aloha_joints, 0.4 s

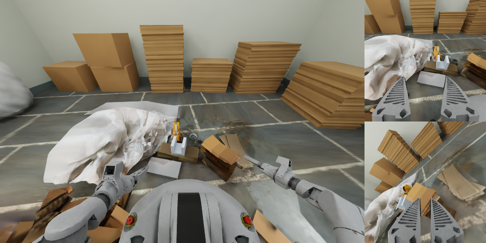R joints -68 -15 38 -90 32 -46 44, 475 -411 312, 83 34 -45, -3 -76 -65, 29. L joints 108 -1 -11 -161 -4 51 -7, 346 272 428, 79 0 -61, 0 -100 -1, 119. Base. Camera 45 25 976, 78 0 -63, 0 -100 0
[1.885, -0.013, -0.188, -2.809, -0.070, 0.886, -0.126, 0.99, -1.180, -0.267, 0.655, -1.573, 0.561, -0.805, 0.760, 0.24, 0.000, 0.000, 0.000]

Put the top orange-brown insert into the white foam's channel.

[1.885, -0.013, -0.188, -2.809, -0.070, 0.886, -0.126, 0.99, -1.076, -0.212, 0.733, -1.483, 0.656, -1.009, 0.663, 0.25, 0.000, 0.000, 0.000]
